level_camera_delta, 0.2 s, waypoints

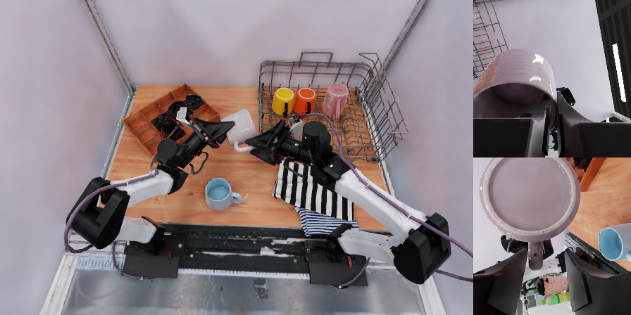R 43 646 435, -81 23 54, 27 96 -1, 48. L -22 600 483, 71 -36 60, -26 -93 -26, 6. Camera 928, -1 85 52, 100 1 0

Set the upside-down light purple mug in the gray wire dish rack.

R490492510502502504499 L500500500500500500494
